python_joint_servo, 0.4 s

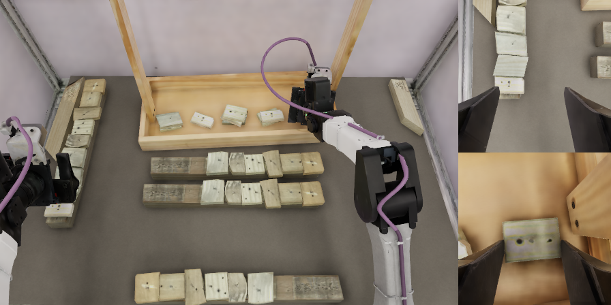R joints 11 139 104 -4 13 11, 615 -213 27, 77 -7 -63, -9 -100 -1, 66. L joints 22 63 52 -31 15 13, 304 386 196, 76 2 -65, 2 -100 0, 80. Camera -20 6 875, 51 1 -86, 1 -100 -1
right.servo_j([0.199, 2.421, 1.822, -0.076, 0.226, 0.187])
right.gripper.move(0.066)
left.servo_j([0.377, 1.093, 0.916, -0.533, 0.270, 0.229])
left.gripper.move(0.080)

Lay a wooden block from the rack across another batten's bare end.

right.servo_j([0.202, 2.359, 1.817, -0.087, 0.234, 0.191])
right.gripper.move(0.024)
